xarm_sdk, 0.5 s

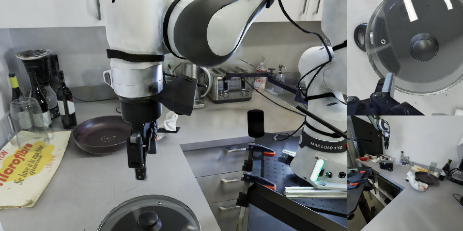R 411 399 309, -4 -1 -100, -16 99 -1, 89. Camera 225 808 631, 27 -87 -42, -95 -30 0
arm.set_servo_cartesian([411.1, 399.3, 309.4, -179.7, -2.3, -170.5])
arm.set_gripper_position(848)

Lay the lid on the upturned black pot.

arm.set_servo_cartesian([412.2, 401.5, 306.5, -180.0, -3.2, -170.2])
arm.set_gripper_position(850)
